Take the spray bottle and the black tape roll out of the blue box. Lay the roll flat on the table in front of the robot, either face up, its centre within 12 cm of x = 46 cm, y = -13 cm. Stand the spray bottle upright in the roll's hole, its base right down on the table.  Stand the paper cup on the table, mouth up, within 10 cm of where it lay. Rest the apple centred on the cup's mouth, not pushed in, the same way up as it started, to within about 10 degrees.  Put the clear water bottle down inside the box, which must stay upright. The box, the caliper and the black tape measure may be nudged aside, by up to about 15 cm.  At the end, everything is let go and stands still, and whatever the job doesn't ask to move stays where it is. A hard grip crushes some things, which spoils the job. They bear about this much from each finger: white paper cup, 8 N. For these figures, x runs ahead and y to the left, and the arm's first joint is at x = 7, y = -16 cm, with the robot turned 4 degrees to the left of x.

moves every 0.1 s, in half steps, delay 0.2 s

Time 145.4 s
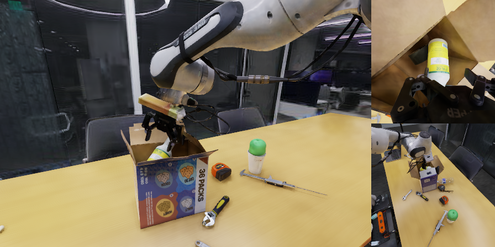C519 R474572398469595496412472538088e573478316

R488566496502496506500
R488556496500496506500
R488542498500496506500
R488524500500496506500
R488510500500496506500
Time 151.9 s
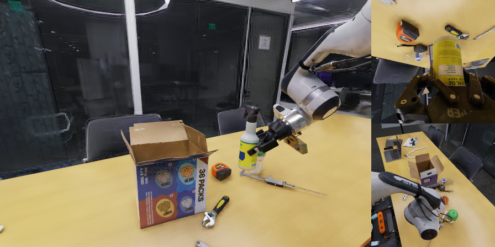C519 R558583411419559499495492401068e606468319

R506568512508484508490
R502570512508484508490
R500558512506486508490
R500552512504490506490
R498544512502494506490
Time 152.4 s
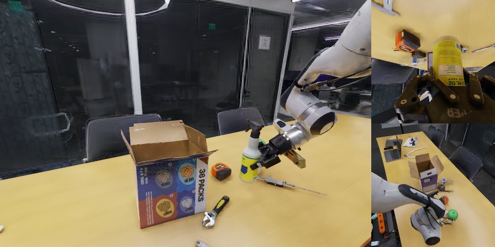C519 R561598411418557496504498400068e605476330

R496534510500496506490
R494528508500496506490
R496520508
R496514508
R496510508
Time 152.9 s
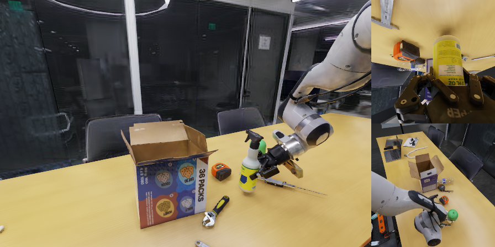C519 R562609412417556494507500400068e604482337

R496506508
R496506508
R496506508
R496502506
R496498506
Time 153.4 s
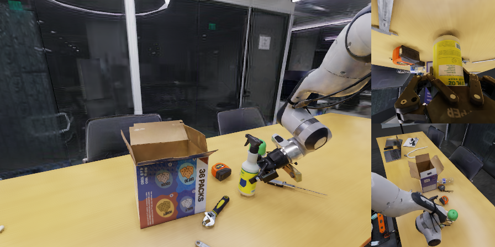C519 R562613412417556494507500400068e603485339

R496492506
R496490506
R498490506
R498490506
R498490504
R498494502
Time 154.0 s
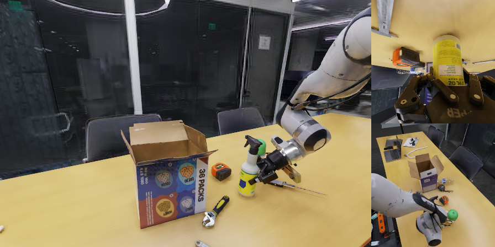C519 R561614412417555494507500400068e603486340

hold
hold
hold
hold
hold
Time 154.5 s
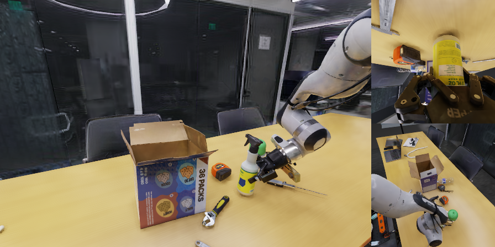C519 R561613413416554494508500400068e604486340

hold
R502506500502500488490
R500512500506500478490
R500512500506500478490
R498506496504498482490
R502502492502500486521
R508504490500500488521
R510502490498502490521
R510502490498502490515
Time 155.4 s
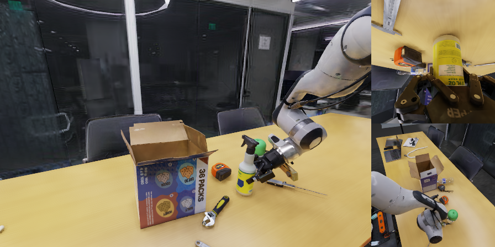C519 R560615414419558495508503400070e602486339

R506500488498502492507
R504498488
R502496490
R502498494
hold
